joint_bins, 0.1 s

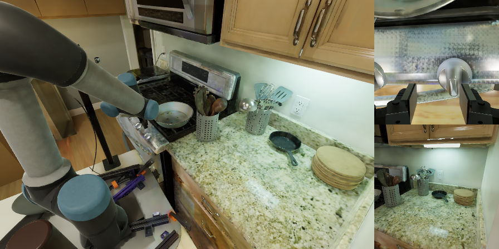R joints -148 -83 129 -150 -88 35, 328 376 107, 19 16 -97, -3 -99 -16, 40. Camera 72 -381 664, 47 65 -59, 81 -59 0

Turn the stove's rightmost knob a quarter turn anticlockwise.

128 128 128 128 128 128 120
